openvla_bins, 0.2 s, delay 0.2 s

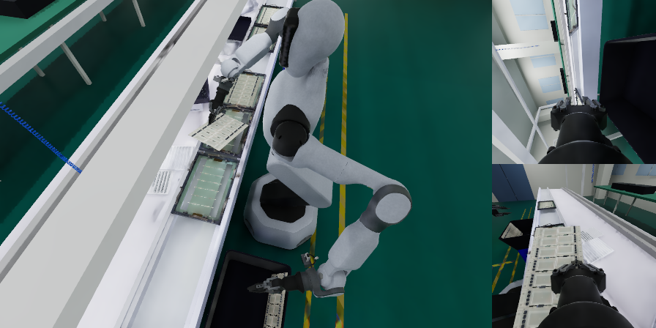R -195 -222 1235, -41 89 21, -85 -45 26, 7. L 20 465 848, -97 21 9, 21 63 75, 37. Camera 1052, 0 -54 -84

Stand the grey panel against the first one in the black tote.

125 138 120 122 131 135 0 117 108 133 127 125 140 107
